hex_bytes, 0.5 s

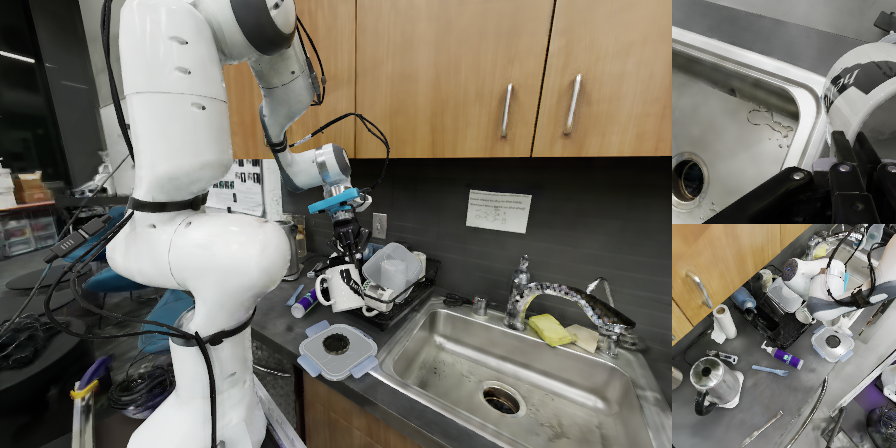R 47 276 665, 19 81 -56, -90 37 24, 7. Camera 638, 0 24 97, 100 1 0

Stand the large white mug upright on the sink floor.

8795AC96F7448377B5FFD
